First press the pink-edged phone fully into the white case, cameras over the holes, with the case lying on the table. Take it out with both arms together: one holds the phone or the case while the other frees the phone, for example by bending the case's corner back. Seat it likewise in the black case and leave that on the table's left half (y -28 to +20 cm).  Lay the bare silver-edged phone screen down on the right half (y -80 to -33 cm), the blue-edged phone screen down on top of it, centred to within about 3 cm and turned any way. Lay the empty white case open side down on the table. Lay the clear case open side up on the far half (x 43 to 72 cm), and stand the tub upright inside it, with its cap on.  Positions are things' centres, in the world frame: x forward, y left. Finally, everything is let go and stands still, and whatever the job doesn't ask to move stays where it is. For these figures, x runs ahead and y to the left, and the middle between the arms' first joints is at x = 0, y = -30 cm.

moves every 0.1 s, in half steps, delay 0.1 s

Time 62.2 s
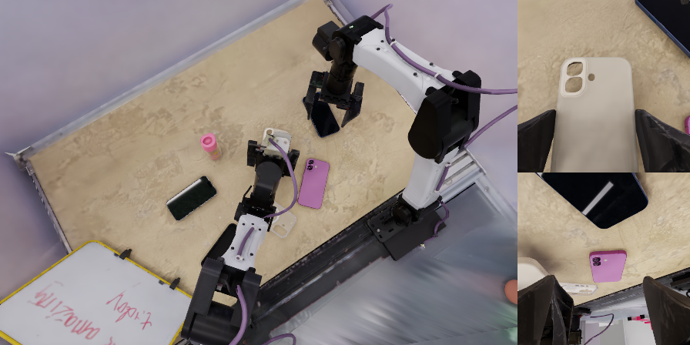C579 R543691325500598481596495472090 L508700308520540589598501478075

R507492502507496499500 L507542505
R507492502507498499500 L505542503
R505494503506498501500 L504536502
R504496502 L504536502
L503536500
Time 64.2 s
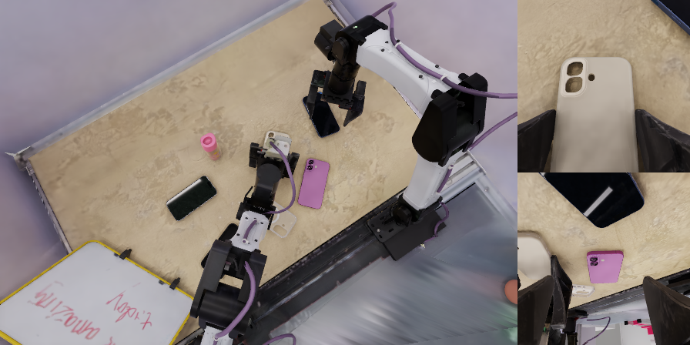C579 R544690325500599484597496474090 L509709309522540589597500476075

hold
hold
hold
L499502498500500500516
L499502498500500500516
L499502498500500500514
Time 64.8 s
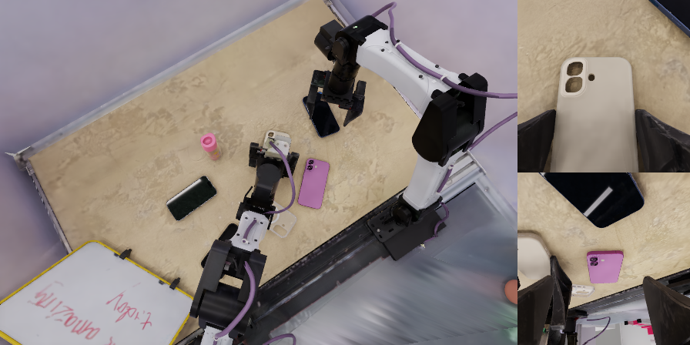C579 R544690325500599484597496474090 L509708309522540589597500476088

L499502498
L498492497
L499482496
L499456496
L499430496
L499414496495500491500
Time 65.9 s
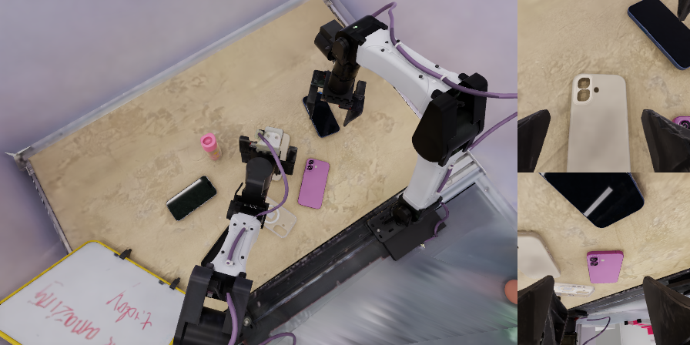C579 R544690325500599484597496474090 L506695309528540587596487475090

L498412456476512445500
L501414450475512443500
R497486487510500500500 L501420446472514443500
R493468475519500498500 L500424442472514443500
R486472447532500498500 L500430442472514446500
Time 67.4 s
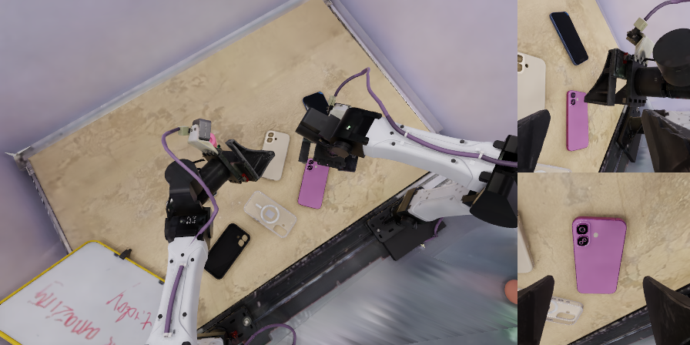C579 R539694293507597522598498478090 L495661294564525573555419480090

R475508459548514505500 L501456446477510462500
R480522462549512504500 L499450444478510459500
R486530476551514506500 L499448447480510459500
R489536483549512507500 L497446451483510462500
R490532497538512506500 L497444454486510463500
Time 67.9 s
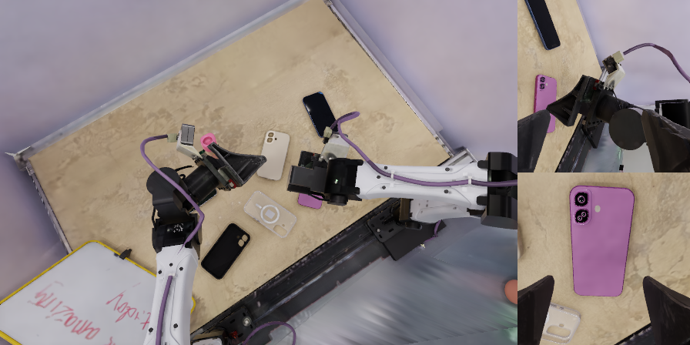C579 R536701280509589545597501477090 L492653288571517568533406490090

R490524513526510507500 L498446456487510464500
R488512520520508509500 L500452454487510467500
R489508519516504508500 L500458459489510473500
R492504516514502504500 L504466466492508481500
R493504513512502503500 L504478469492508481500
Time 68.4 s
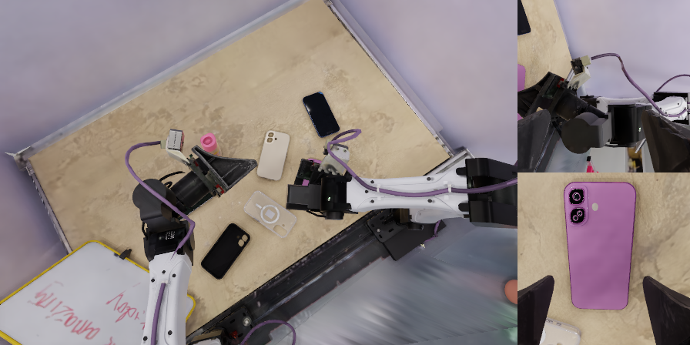C579 R536705280509586550596505474090 L490647284575509566517402494090

R494504512511500501500 L501488469491506479500
R497506512511500501500 L498496468490506477500
R499506511511500501500 L496500470490506477500
R499506511511500501500 L497500474490506477500
R497502510511500501500 L499500480492506483500
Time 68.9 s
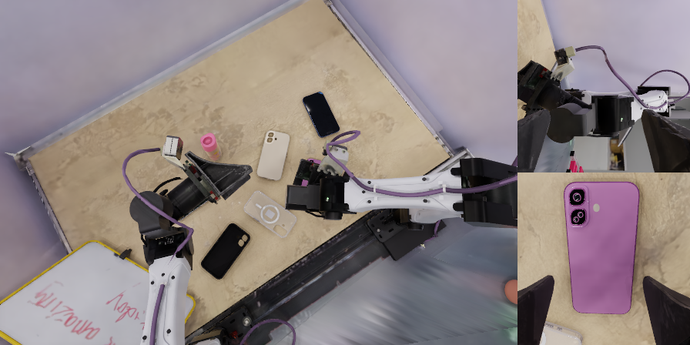C579 R535707280509586551596506473090 L489646280577502564505400497090

R496500511510500500500 L500504487491504489500
R497498510510500500500 L502506493491504492500
R499496511510498500500 L503510495491502495500
R497494510511498501500 L503512495491502495500
R496494511511498501500 L502514496489500496500
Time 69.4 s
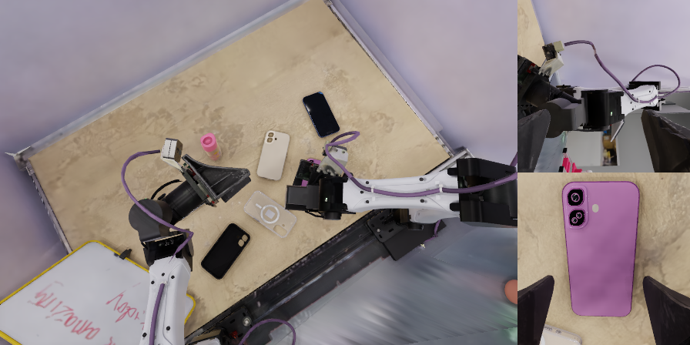C579 R535707280510586551596506473090 L489644279578499563502400496090

R497496510508498501500 L502514496491500495500
R499496506506500501500 L502512499493500498500
L500508500
hold
hold
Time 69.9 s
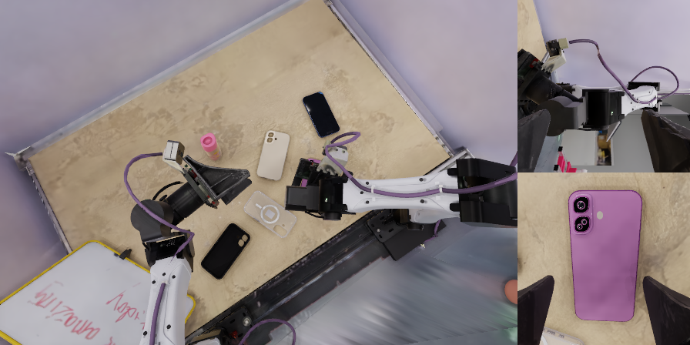C579 R535707282509583555596507473090 L489646278578500562500400500090

hold
hold
R505510496499498496500
R506520495500498490500
R509526495500498487500
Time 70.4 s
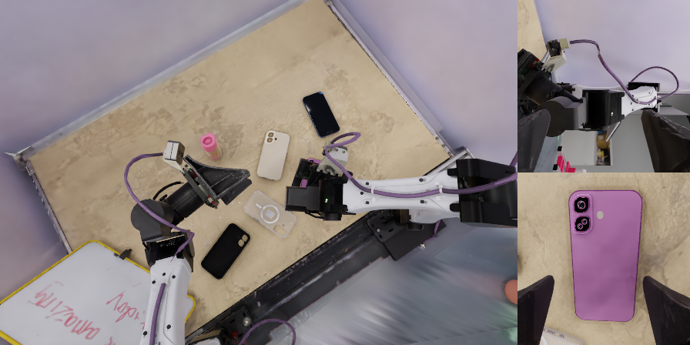C579 R535707282509583555596507473090 L489646278578500562500400501090

R510528497499498486500
R507518499500500490500
R503512500499500493500
R500508500
R498504501
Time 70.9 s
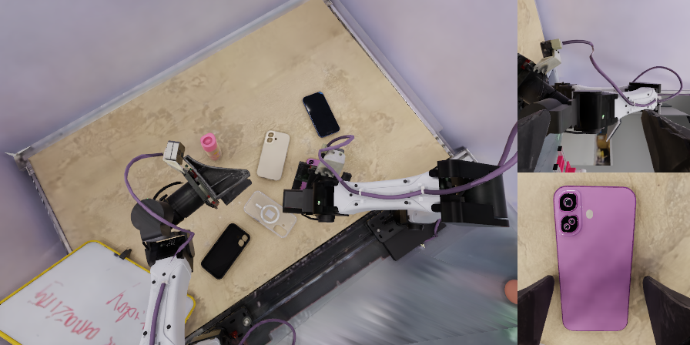C579 R537711281515582555597500474090 L489647278578501562500400501090

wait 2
R494502502
R491502502
R491502502500500500468
R493502501498500501468
R497502500497500500476
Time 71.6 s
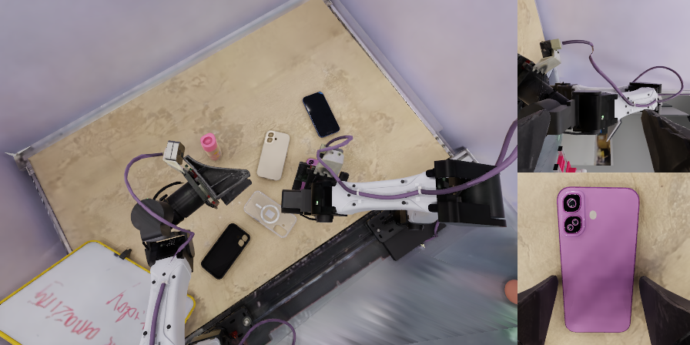C579 R536711281514582555597501474072 L489647278578501562500400501090

R497502500497500500487
R497502500497500500487
R497502500497500500487
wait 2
R498494497
R498486497
R498464497
R498442497
R498430497497498510490
R499424498499494521490
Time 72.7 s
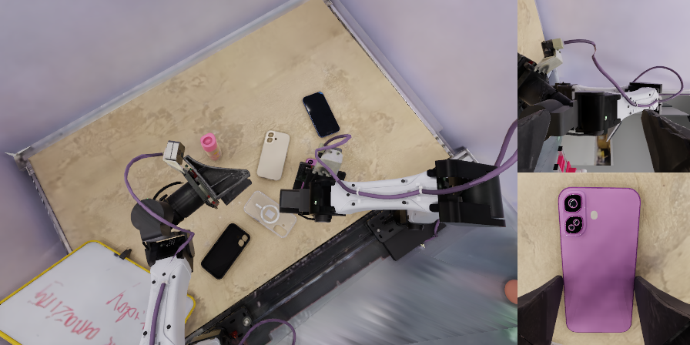C579 R534708281514582555597500475072 L489647278578500562500400501090

R498416497499490537490
R492414496499488544490
R484420492499486550490
R471424492498486552490
R460428491498484555490
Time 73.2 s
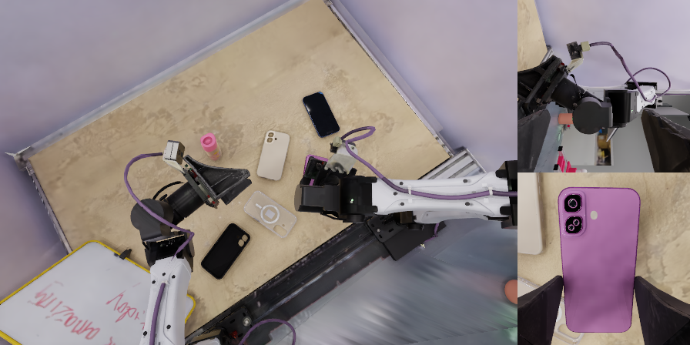C579 R533693280491583554595523481072 L489646278578500562500400500090

R454426490499484557490
R447424491500484561490
R441420490500484564490
R439416490498484565490
R436412490499484567490
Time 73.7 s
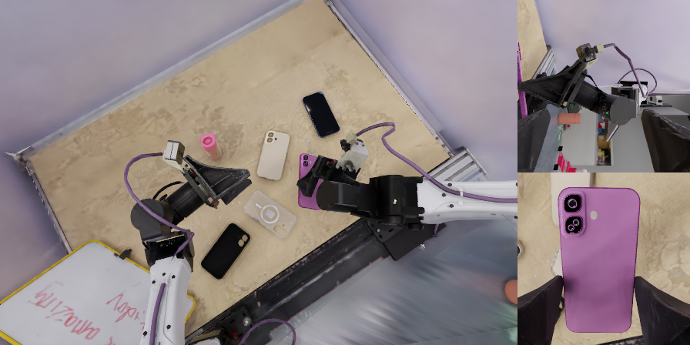C579 R529684278465578552587547488072 L489646278578500562500400500090

R433408489499484570490
R432404488500482571490
R429398488500482574490
R427390489500482577490
R428382486500482577490
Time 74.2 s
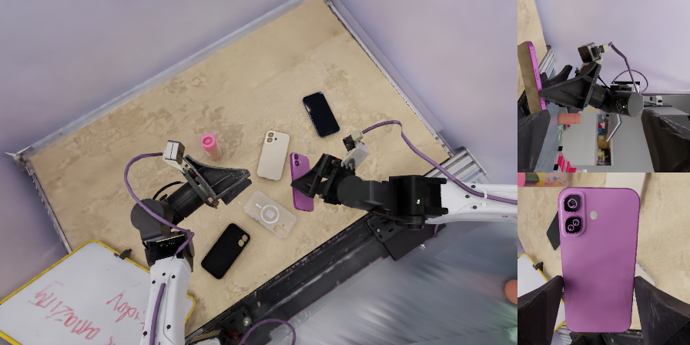C579 R522675277440565547570571493072 L489646278578500562500400500090

R428376486499482580490
R428370483501480581490
R431366483500480584490
R432360482502480586490
R433354479502480590490
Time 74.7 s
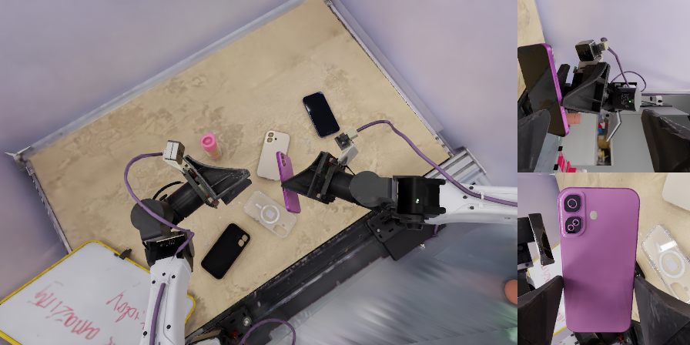C579 R513666275420545540547588496072 L489646278578500562500400500090

R438364480503482582490
R451380483502484570490
R463386486501488563490
R472390487500490558490
R477398487502492554490
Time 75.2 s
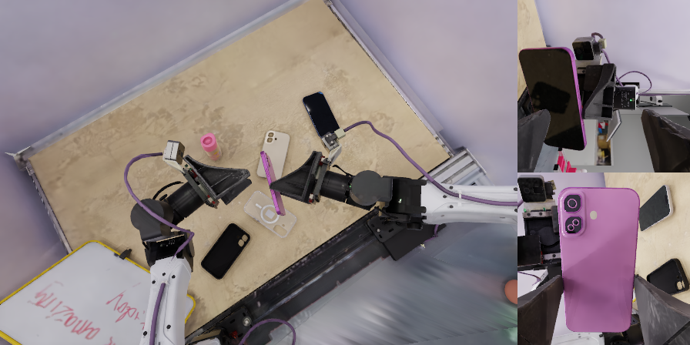C579 R504659273409524535525597499072 L489646278578500562500400500090

R480404488500490551490
R484408487500490548490
R490410487499492544490
R496414488501492540490
R501418489500494536490
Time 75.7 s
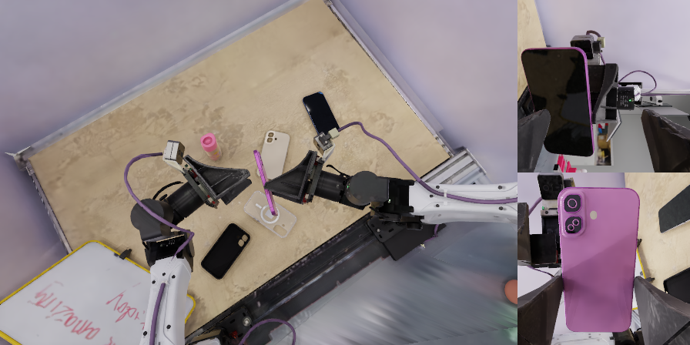C579 R501656273407515534515599499072 L489646278578500562500400500090

R503424490500494533490
R503430490501494530490
R503432490501494530490
R503434490500494528490
R504440492501496524490
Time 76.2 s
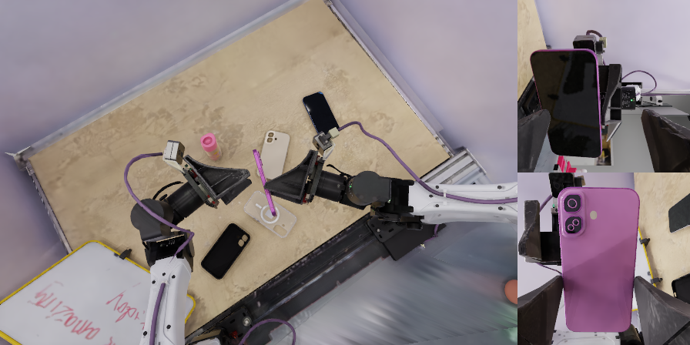C579 R500653272406510532510599499072 L489646278578500562500400500090

R503448495502498522490
R504460499502500516490
R503476500500500510490
R500494500
hold
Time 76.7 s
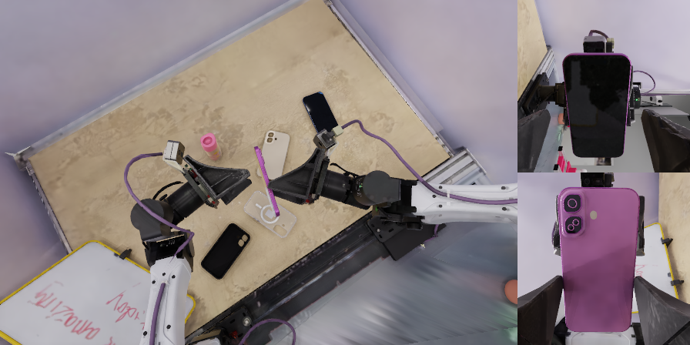C579 R501646272405499531499600499072 L489646278578500562500400500090

R500508500
R498508501
R498508501
R498506501
R498506501
R498506501
R498506501
R498506501
R498506501
R500506500
R500506500
R500506500
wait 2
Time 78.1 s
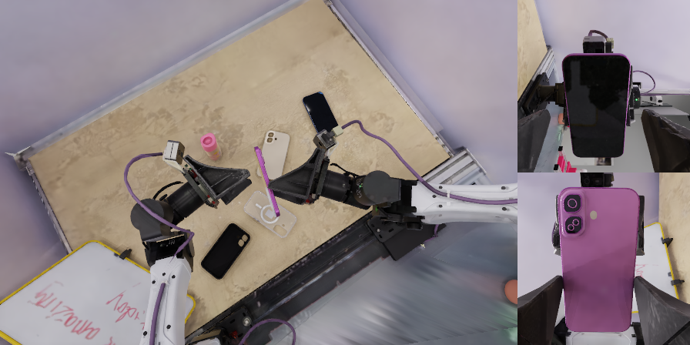C579 R501646272405500531500600499072 L489646278578500562500400500090

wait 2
L512500503
L524500504
L528500506
L531500506
L529502508
L526502507
L525502509
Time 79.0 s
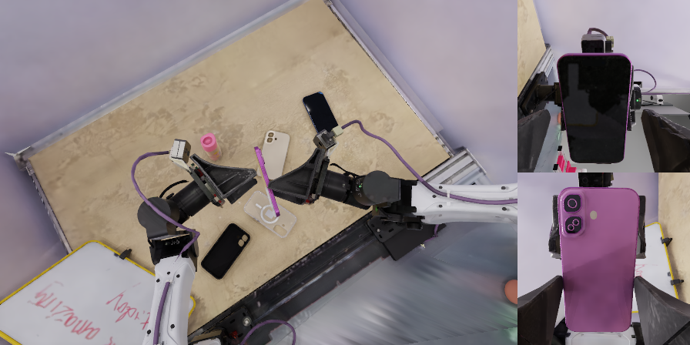C579 R501646272405500531500600499072 L492646278579500561500400500090

L518502506
L518502506
L518502506
L517502505
L514502504
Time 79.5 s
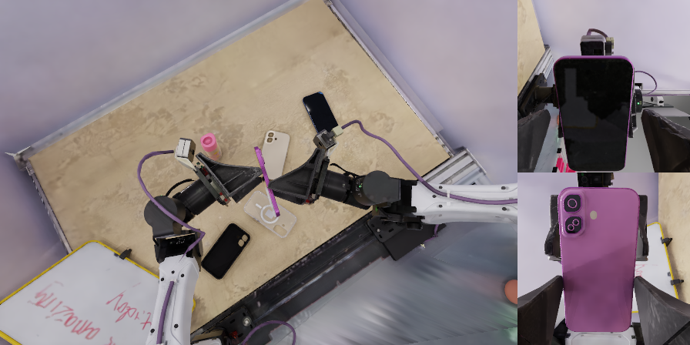C579 R501646272405500531500600499072 L495646279579500562500400500090

L508502504
L507502502
L507502502
L507502502
L507502502499498498468
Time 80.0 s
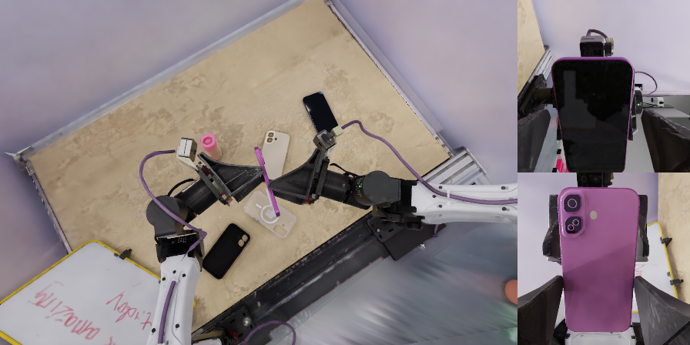C579 R501646272405501531500600499072 L496646279578500562500400500090

L504502502499500498468
L503502500499500498476
L502502499499500498487
L502502499499500498487
L502502499499500498487
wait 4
R500502500502500499519
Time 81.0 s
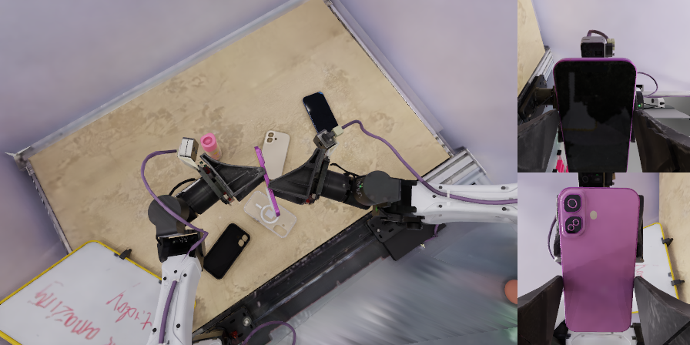C579 R501646272405500531500600499072 L496646280578500562500400500071

R500504500502500499519 L500500500
R503504500502500499518
R507504502 L497504500
R526504507 L488504497
R544504514 L482504496
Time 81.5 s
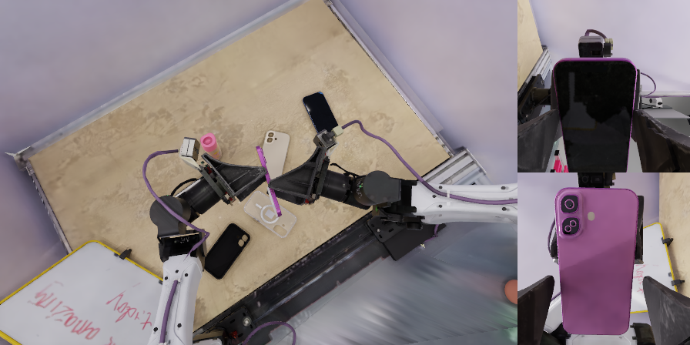C579 R501646272405500531500600499090 L497646280578500562499400501071

R566502519 L466504489
R576506519 L450504486
R553518509500496490500 L453514476502506512490
R526530500497494487500 L468522469505512522490
R501540492496492482500 L484536457507522535490
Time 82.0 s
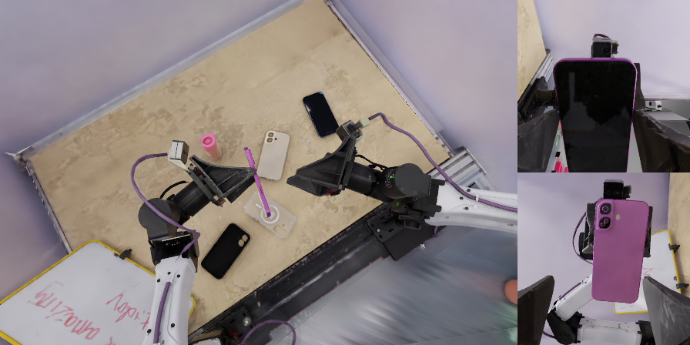C579 R514640276406492534492600501090 L490649279577502564501400502071

R494544492496494482500 L487540449509526544490
R496534495497496487500 L482534442514530550490
R499524496498498491500 L480530439518532552490
R500518497499498493500 L481536431515534552490
R500514497 L485544423511536550490
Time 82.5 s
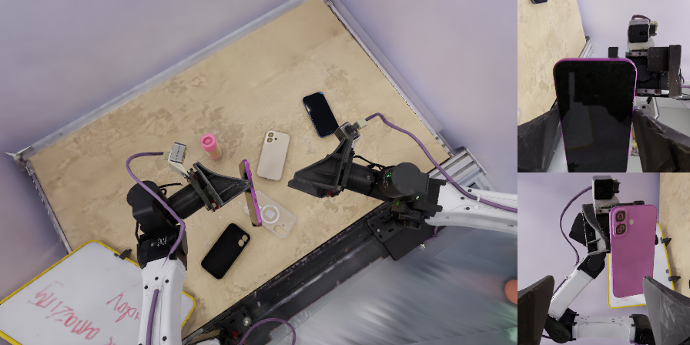C579 R513645275405499531498600500090 L487657275580520557526404497071

R500510500 L485546417507536548490
L484546418507534548490
L482548420506532546490
L481550421504530547490
L477548423503530546490
